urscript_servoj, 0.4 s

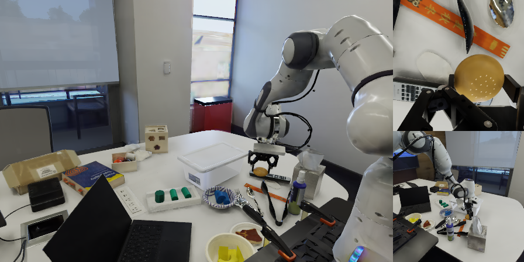R joints -25 53 -6 -102 12 157 8, 545 -327 75, 3 0 -100, 75 66 2, 72. Camera -87 588 664, 73 -59 -34, -61 -79 3
servoj([-0.4411, 0.9213, -0.0962, -1.7788, 0.2047, 2.7394, 0.1412])
rq_move(46)

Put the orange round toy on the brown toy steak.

servoj([-0.3551, 0.7130, -0.1155, -2.0684, 0.2014, 2.7901, 0.1676])
rq_move(161)
